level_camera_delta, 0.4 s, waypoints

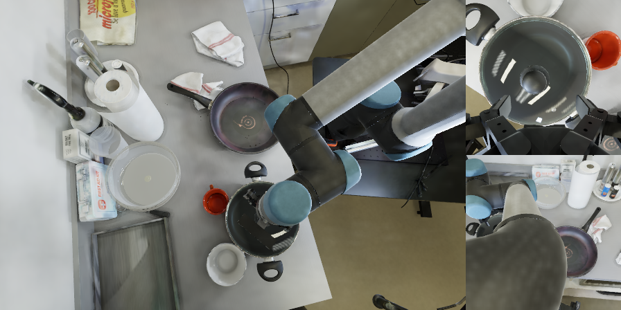R 98 700 33, 0 100 0, -78 0 63, 85. Camera 919, 1 96 28, 100 -1 0

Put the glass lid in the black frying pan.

R510514483500490500500
